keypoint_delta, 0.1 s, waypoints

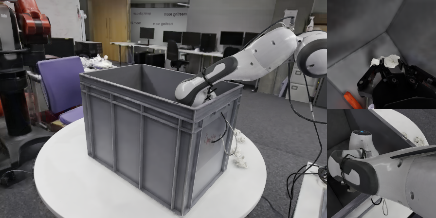R 77 536 768, -14 88 -45, -94 -26 -22, 50. Camera 649, 2 37 93, 100 -5 0

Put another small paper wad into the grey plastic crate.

R497516513457493497529512515
